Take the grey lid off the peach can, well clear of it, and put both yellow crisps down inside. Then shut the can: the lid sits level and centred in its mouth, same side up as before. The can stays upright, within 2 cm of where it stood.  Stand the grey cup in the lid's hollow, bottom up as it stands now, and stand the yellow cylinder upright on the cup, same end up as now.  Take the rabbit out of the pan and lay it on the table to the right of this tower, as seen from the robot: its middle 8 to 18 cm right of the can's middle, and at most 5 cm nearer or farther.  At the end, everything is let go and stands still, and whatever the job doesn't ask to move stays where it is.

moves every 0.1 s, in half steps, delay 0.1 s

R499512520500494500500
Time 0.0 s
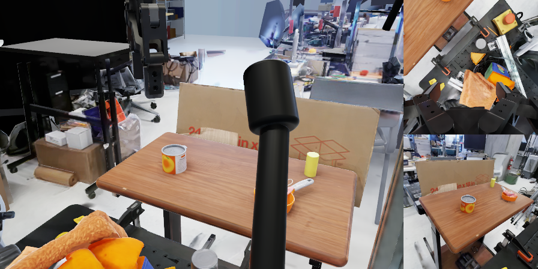C525 R486531358499600500533501406085

R500524540500488500500
R498546576500478500500
R497558596500474500500
R496572614498468500500
R496574618498466500500
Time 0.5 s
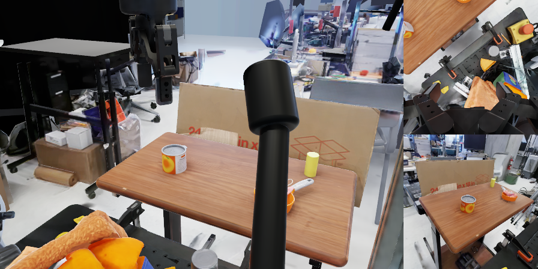C525 R486538372499600500546501411085

R495576622498464500500
R495574624500464500500
R495574622500464500500
R495574622500464500500
R495576624500464500500
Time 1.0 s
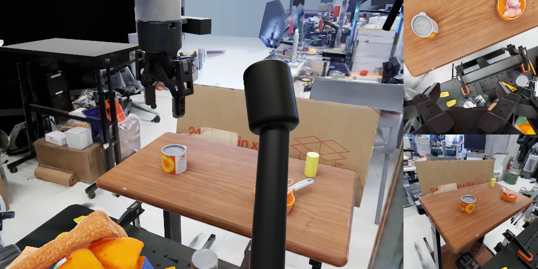C525 R485557403500600500570500429085

R495576624500464500500
R495576622500464500500
R495574622498464500500
R496572618498466500500
R496570614498466500500
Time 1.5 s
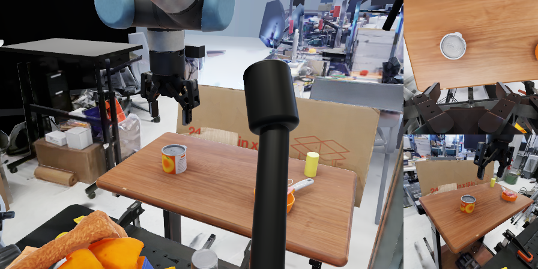C525 R485572429500600500586500449085

R495558588500474500500
R496544568500480500500
R496524532500490500500
R497512514
R496504498
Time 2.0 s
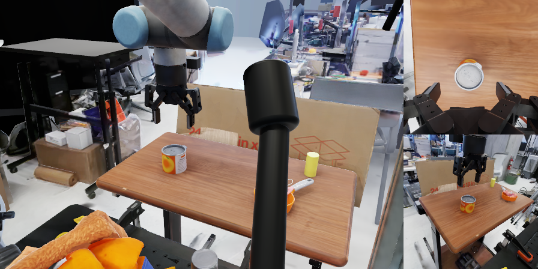C525 R485581445500600500593500464085

R496504498
R496504498
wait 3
R500526496500500500493
R500550494500500500493
R500574492500500500494
R502578492
R502564494
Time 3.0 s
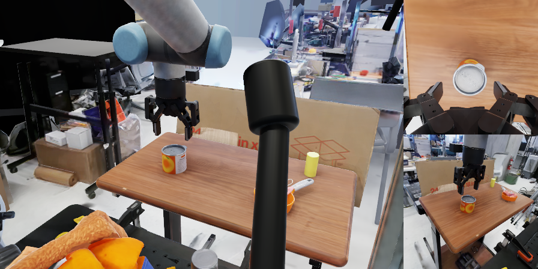C525 R484591444500600500593500464078

R502544496
R502520498
R502510498
R504502498
R504502498
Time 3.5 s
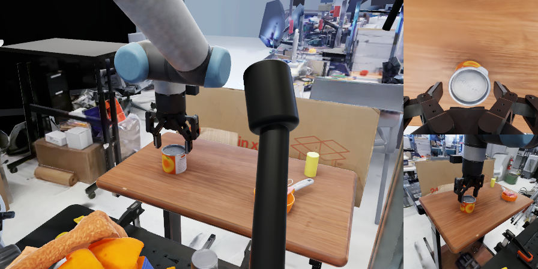C525 R484598444500600500593500464078

hold
hold
hold
R500500500498500500485
R500500500498500500485
R500496500500500500486
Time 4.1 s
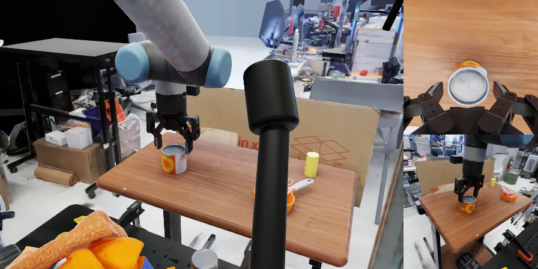C525 R484598444500600499593500464064

R500494500
R500484500500500500487
R500474500500500500487
R516456493500500500487
R531444486
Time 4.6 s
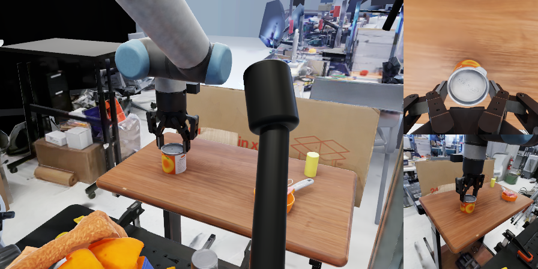C525 R485595443500600499593500464062

R570456466
R599476449
R617508438
R615526438
R578562458
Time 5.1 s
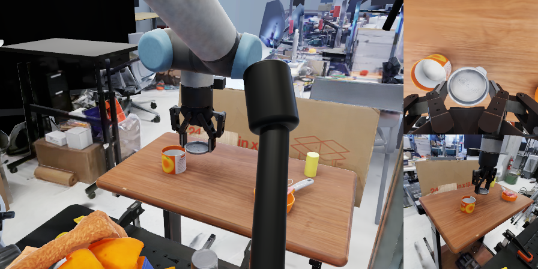C525 R503592433500600499593500464062

R543588478
R510582495
R504558498
R500532500
R500526500
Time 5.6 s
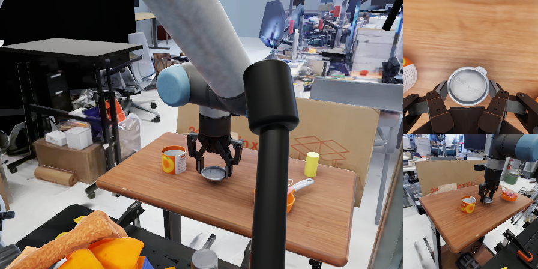C525 R511607429500600500593500464062

R500512500
R500506500
hold
hold
R500498500500500500516
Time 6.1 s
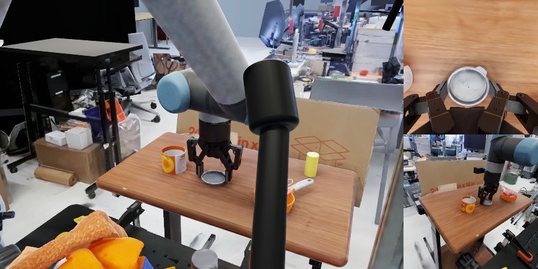C525 R511610429500600500593500464062

R500498500500500500516
R502498500500500500516
R502498500500500500507
hold
hold
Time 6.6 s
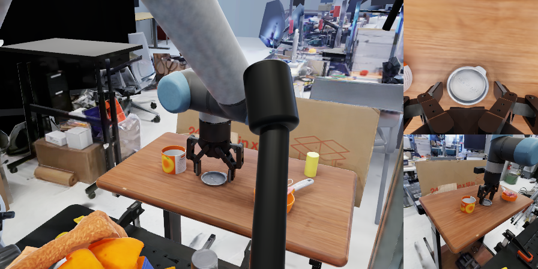C525 R511610429500600500593500464078

hold
R500472502
R500446502
R484404493500492500500
R469382486500486500500
R424408462502462500471
R387454446502446500471
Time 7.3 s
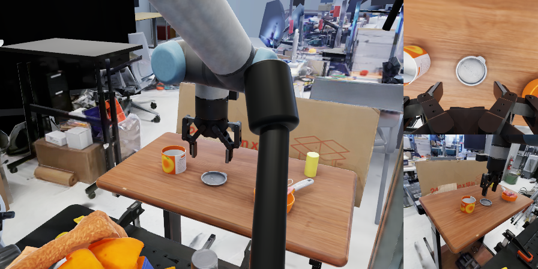C525 R507593427500600499595500470077

R360496430502432500472
R359504432500434498488
R360510430500432498500
R360510430500432500500
R360510430500432500500
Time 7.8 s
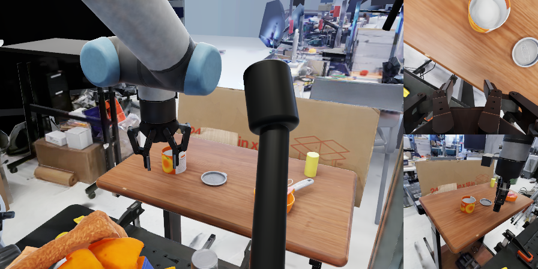C525 R474592410500600499597500526048

R360512430500434500500
R363512433502434500500
R365512433502436500500
R393508446502448500500
R416506459500462500500
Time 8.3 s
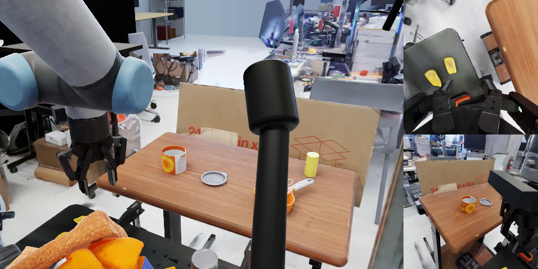C525 R447595396500600500575500566048

R459502480500480500500
R480500491500492500500
hold
hold
hold
R498518502500498500489
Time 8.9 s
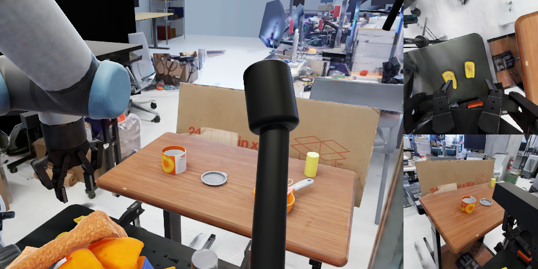C525 R439595392500600500566500575048

R498534504500500500489
R496562506500500500490
R496574506
R496574504
R498560502
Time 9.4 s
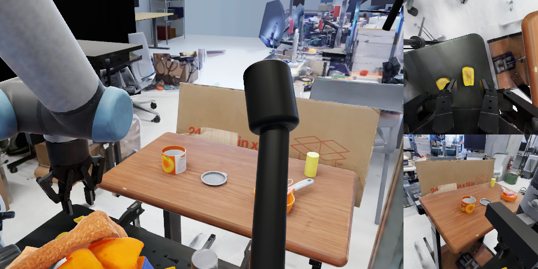C525 R439606393500600500566500575038

R498542500
R498530498
R498516498
R498508498
R498504498
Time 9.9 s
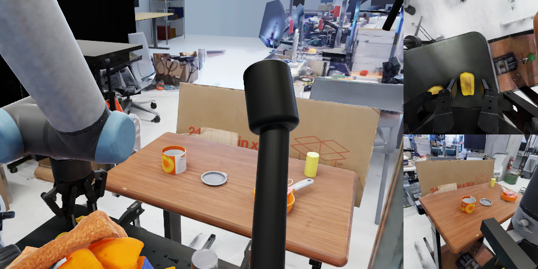C525 R439613393500600500566500575038

hold
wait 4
R498500500500500500483
R500500500500500500483
R500496500500500500485
R500494500
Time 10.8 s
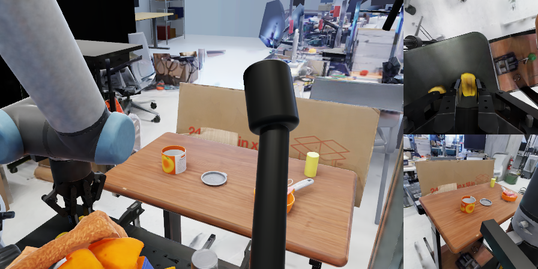C525 R438614393500600500566500575021

R500468500500500500487
R502444502500500500487
R517402517500500500488
R530380530
R563384561
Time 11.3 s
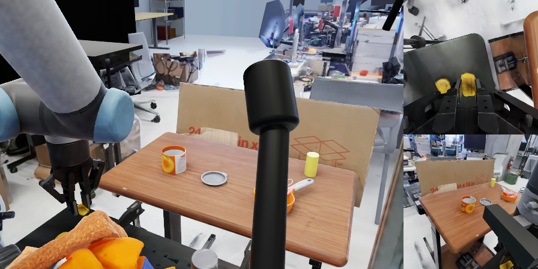C525 R440602394500600499566501575020

R586408583
R609446602
R615468604
R616486606
R616488606
